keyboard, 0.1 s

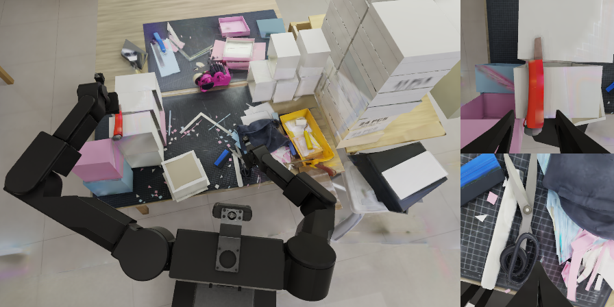R 117 1197 570, -11 97 23, 89 -1 46, 0. L -425 852 605, -5 96 26, 98 0 19, 44. Camera 1266, 1 89 46, 100 -2 0

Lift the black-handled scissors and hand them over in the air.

R> f2 s1
